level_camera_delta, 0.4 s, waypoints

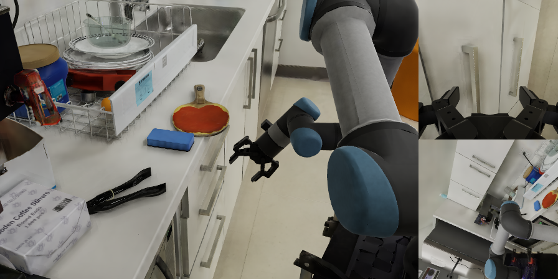R 104 796 1070, -63 78 1, 76 62 -19, 85. Camera 556, 0 54 84, 100 0 0

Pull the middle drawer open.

R487531497500499499500
